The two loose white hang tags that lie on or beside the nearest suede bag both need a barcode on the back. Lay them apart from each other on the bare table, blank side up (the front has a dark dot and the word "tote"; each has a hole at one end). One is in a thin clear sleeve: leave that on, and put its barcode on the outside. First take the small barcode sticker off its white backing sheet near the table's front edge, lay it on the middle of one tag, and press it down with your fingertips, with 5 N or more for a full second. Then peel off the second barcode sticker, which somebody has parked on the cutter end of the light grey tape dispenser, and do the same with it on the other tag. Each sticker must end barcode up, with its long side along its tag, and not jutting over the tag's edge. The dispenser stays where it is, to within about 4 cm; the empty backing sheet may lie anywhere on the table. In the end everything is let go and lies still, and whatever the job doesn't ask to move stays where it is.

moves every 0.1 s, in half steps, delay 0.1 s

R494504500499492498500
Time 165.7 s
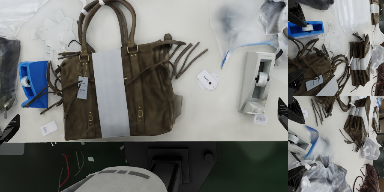C606 R555652251463557573589500546093e532635138 L333657228522560577596499473093e379635123

R489508501495484495500
R477520500491466487500
R465530501486450482500e591454506
R456538501483438479492e614442524
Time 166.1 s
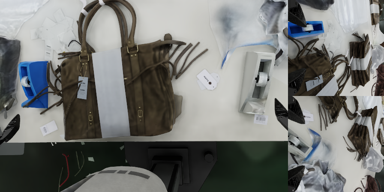C606 R551654251454562563579496561093e540632140 L333657228522560577596499473093e379635123

R451542498479428476492
R451544498482428475489
R452544502484428473493
R450542504488428472492e587432590
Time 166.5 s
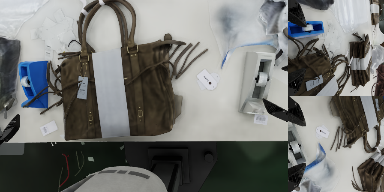C606 R543660251444576532544494590085e559621148 L333657228522560577596499473093e379635123

R451540504493428471495e579424596
R452542500497426472493
R454542503500426473495
R455540505504428474492
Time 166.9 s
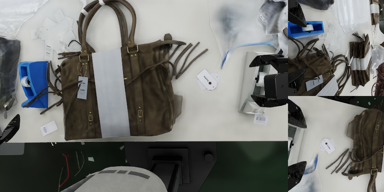C606 R531670252455589497483495598076e575606170 L333657228522560577596499473093e379635123

R455540505509428473494
R455540505510426476492e487500592
R452536509511426480495
R447534516516426487493
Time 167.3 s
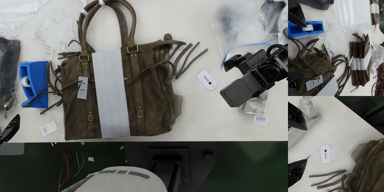C606 R522678253478596484433498574067e577601190 L333657228522560577596499473093e379635123

R442532518516426492495
R447534516516426492492
R445536515516426494494e458524562
R449538514516426496493e460514562
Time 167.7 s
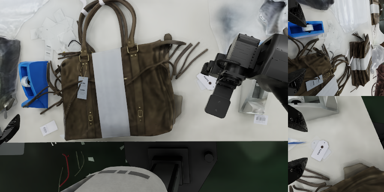C606 R513685255492599487406497533061e568613200 L333657228522560577596499473093e379635123

R453538513516424496495
R463550509513424499495
R473560508510424500500
R490562506506434500500
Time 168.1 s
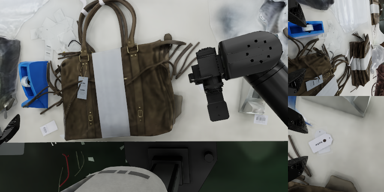C606 R503696256500600497405499469053e557618212 L333657228522560577596499473093e379635123

R493560504504442501500e459518525
R497542505502460500500e483500520
R499520506502476500500
R497508503502488500500
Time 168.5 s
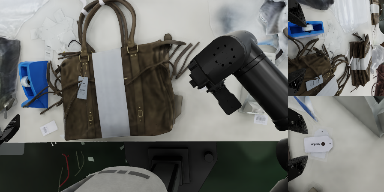C606 R502707257500600500423500437052e551621216 L333657228522560577596499473093e379635123

hold
Re503492505
Re503492505
hold
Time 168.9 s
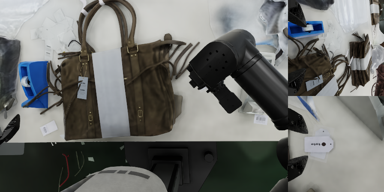C606 R502708257500600500425500434052e551620217 L333657228522560577596499473093e379635123

hold
hold
hold
R500502498
R502504499
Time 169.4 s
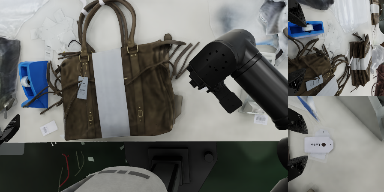C606 R502708257500600500425500434052e551620217 L333657228522560577596499473093e379635123

R505508497
R503510495e514476510
R503508495e517470515
R509506498
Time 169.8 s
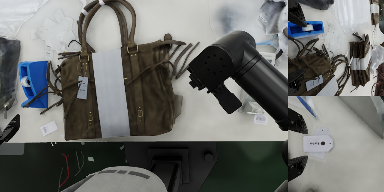C606 R502709257499600500424500435052e553618217 L333657228522560577596499473093e379635123

R502506499
R503506497
R503508497e510478511
R503510495e511472513
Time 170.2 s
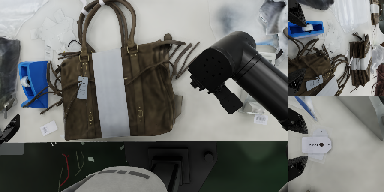C606 R502710256500600500425500434052e554616218 L333657228522560577596499473093e379635123

R507506498
R502506499
R500506500
R500504500e503484511
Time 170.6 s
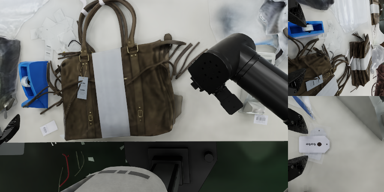C606 R503712256500600500425500434052e555613220 L333657228522560577596499473093e379635123

R500504500e503482513
R506504500
R502504500
R502504500
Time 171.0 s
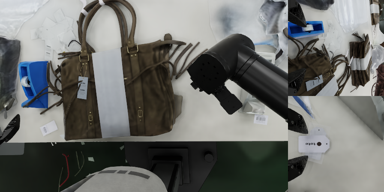C606 R503712256500600500425500434052e555611221 L333657228522560577596499473093e379635123

R502506500
R502506500e500488508
R502506500e501486511
R504504499
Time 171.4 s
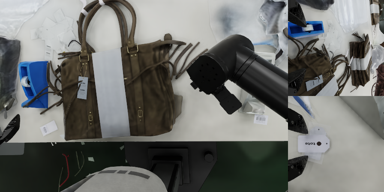C606 R503713256500600500425500434052e555610222 L333657228522560577596499473093e379635123

R502504500
R502504500
R502506500
R502506500
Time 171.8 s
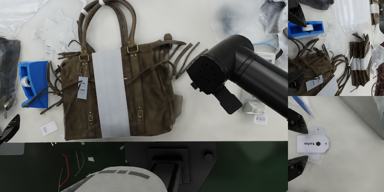C606 R503714256500600500425500434052e556609222 L333657228522560577596499473093e379635123

R500500500
hold
hold
hold
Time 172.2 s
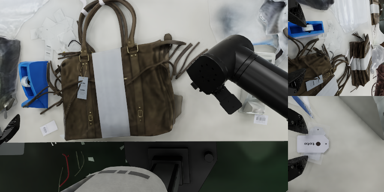C606 R503714256500600500425500434052e556609222 L333657228522560577596499473093e379635123

R500502500500500500483
R500502500500500500483
R502502500500500500487
R505504503500500498494
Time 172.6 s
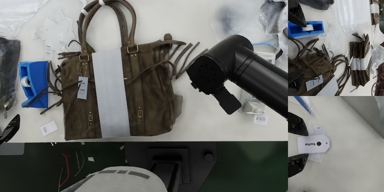C606 R502713255499600500425499434041e555610222 L333657228522560577596499473093e379635123

R505504503500500498494
R506504501500500498494
R506504501500500498504
R505504503
R505504503
R506504501
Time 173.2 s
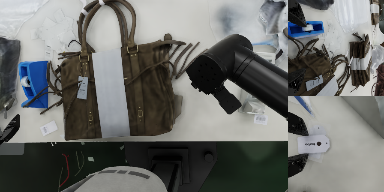C606 R502713255499600500425499434041e555609222 L333657228522560577596499473093e379635123

R506504501
R506492501498508501500 L516498502503504497500
R506482501493516502500 L531494501506508493500
R505456503482532508500 L567490502512516484500
R503434505475544510500 L598484504516524479500e523486473
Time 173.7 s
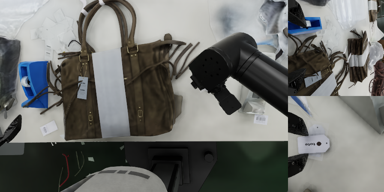C606 R502712254498600497422497438041e556609222 L336656228525558577595498470093e380635123

R501426511475550510500 L620482505519528474493e523478467
R494428500472552512500 L630484499519532474493
R488432491472552512500 L636484501520532470490
R484436484472552512500 L637482503522532470493e520490484
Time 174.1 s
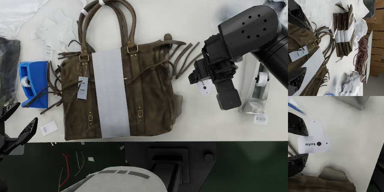C606 R499695253482596477406477476041e559603223 L363651229553538576584486448087e387633119

R475436477470550511500 L637480505522534470493e507486481
R472436472470548511500 L638484501520534470495
R470436472470548513500 L640480502522534470493
R470438470470550513500 L639478504522534468495e496506509
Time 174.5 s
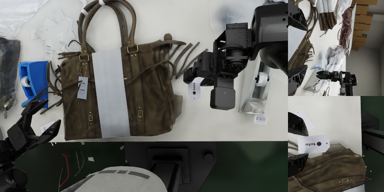C606 R493681249462587467408467520041e566598217 L391646230576513564565481427079e390633118

R469440468470550511500 L639476506522534468493e484510515
R467438465470548513500 L640482502520536470495
R465436467470548513500 L640476502522536468494
R467436469470550513500 L639474506522534468500e497534553
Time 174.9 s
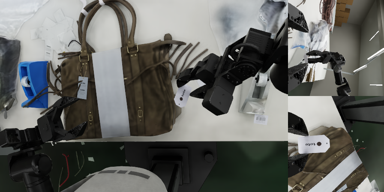C606 R486669244444576467423468555041e574592208 L416642231588489547544482412072e390635121

R465434467472548514500 L639474506522534468493e493536562
R467436467472548514500 L640478500522536470495
R467434469470548513500 L628478501521534472494
R467436469470548513500 L616478504518530476500e522532586
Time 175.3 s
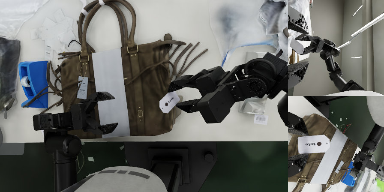C606 R478653239424562478458479588041e581581195 L446637231590461517515492402065e393643135

R467438469472548514500 L581484506513520483500e498522565
R469440468472546512500 L551492500509514490500
R478458474480532507500 L523498500503506497500
R484472482486520505500e499462479 L508496500e468502513
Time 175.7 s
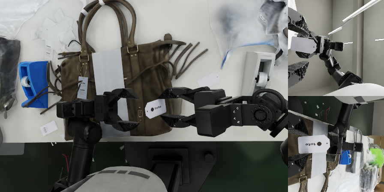C606 R472641234414551495492496600041e583571183 L461634232587451502502499400062e395647147

R493488494493510502500e500476494 Le465502508
R500498494 L503504495
hold
hold
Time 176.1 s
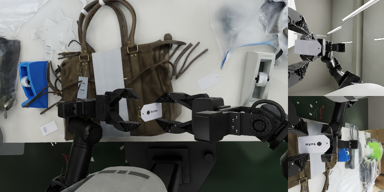C606 R470638232413550498498500600041e583567181 L461634232587450502502500400062e391648148

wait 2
L508494500
L516490500
L525484500e473500510
L529480501e466500514
